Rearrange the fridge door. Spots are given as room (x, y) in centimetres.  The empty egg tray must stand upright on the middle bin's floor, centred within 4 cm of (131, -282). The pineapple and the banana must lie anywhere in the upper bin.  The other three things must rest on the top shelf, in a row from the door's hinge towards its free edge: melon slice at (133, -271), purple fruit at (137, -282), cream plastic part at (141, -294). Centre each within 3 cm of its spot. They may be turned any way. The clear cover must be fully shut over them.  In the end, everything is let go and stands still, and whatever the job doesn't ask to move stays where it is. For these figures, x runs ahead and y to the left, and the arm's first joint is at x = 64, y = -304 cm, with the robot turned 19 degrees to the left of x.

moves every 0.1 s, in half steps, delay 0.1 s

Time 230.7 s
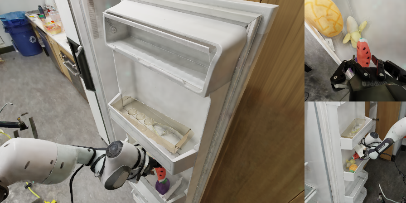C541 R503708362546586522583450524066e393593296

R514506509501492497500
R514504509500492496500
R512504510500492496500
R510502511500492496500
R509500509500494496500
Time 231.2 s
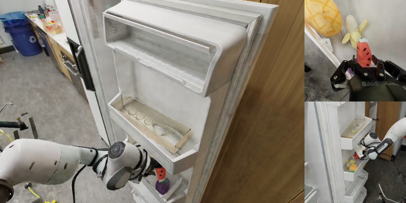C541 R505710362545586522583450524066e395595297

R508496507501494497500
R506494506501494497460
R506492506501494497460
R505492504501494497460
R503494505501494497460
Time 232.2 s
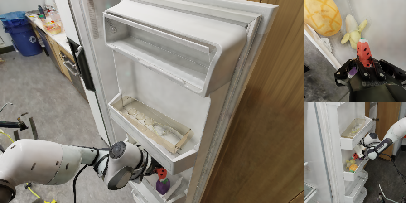C541 R505710363546586523582449526038e395595297

hold
hold
hold
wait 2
R497486499503500496490
R497472499507500492490
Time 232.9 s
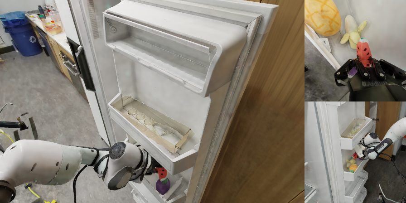C541 R506709364546585524581448527038e396595296

R495464496510498488490
R492460489510496485490
R481456476510492481490
R472454469508488477490
R454450456507486476490
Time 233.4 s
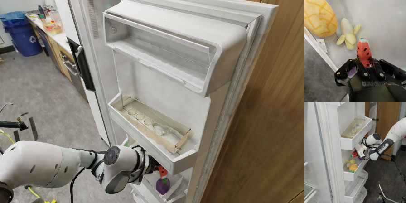C541 R507704364554578532575438525038e395594295

R439448449507484476490
R422432446508486480490
R412418445506490486490
R404398447506492490490
R400384449505494493490
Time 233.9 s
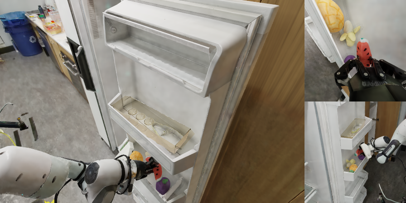C541 R499694358562567541562426526038e389588290

R394374450506494494490
R388370451506494494490
R384368453507494492490
R383368454509494491490
R385368459511496490490
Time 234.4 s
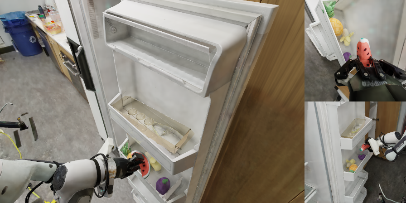C541 R484672352565560547555420524038e372576276

R390368463511496490490
R397364473508494489490
R404364481508494489490
R416362490507494492490
R426360496505494493490
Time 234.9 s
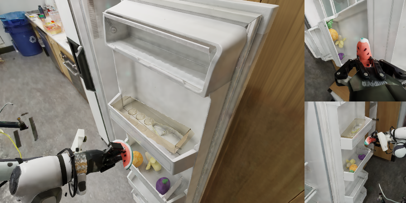C541 R469645350569548554545413520038e351571260

R436360502504494491490
R444360509506496490490
R452360516505496488490
R463360524505496488490
R470358529507494487490
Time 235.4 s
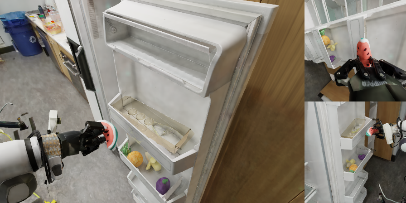C541 R458618353571538559535408518038e333573249

R478358535507494487490
R483358541507494487490
R486358546507494487490
R491358552509496486490
R498360556509496486490
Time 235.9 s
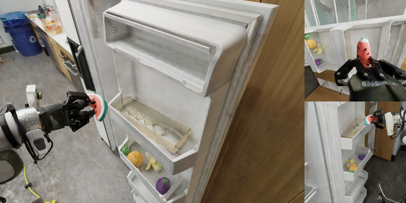C541 R453591361572525565521403515038e328574247

R507362560509498486490
R517364566509498486490
R529372568506498490490
R538378568505500493490
R545390560
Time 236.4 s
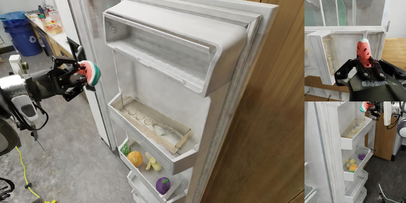C541 R451565371572513568508401510038e328573253

R549398551504500500490
R541430535
R532458522
R521482514501500506490
R515492508499500507490
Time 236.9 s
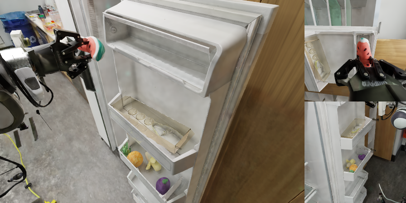C541 R456551378572509568505400508038e334572259

R509494504
R504496503
R500498500
hold
hold
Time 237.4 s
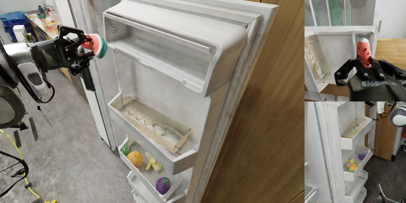C541 R458550379572511568508401508038e336571261

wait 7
R514502513
R531502529
R548502545
R561498556
R568490559
R569482558
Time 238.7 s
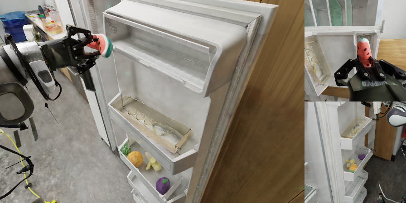C541 R462552384572513568509401509038e340571264

R552480543
R547482538
R543484534
R533486528
R532490526
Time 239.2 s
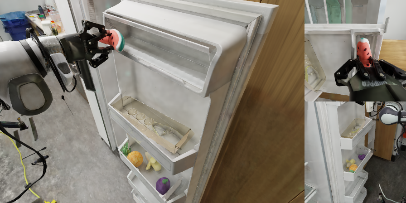C541 R470551391572512568507401510038e349571271

R531492524
R526492520
R525492518
R523492517
R520492517
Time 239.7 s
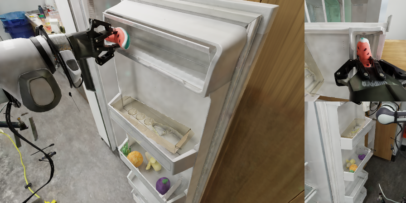C541 R474551395572512568507401510038e353571274

R520492517
R520494517
R518494513
R517494511
R514494509
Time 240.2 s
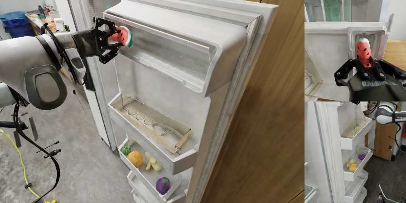C541 R476551397572512568507401510038e357572275

R508494507
R506494506504500500515
R505494504503500501515
R504494503503500501515
R504496503503500501509
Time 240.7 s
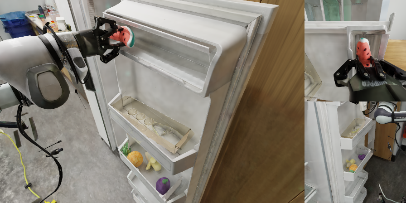C541 R477551397572511568507401509047e358572275

R502498504
hold
hold
hold
hold
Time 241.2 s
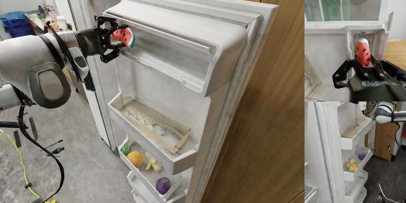C541 R477550398572511569507401508052e359572275

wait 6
R499500498500500500508
R499500498500500500508
R499500498500500500507
hold
hold
hold
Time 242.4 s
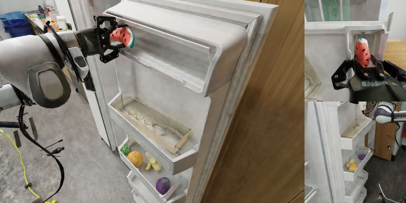C541 R477550398572511569507401508058e359572275

hold
hold
hold
hold
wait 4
R495502503500502500496
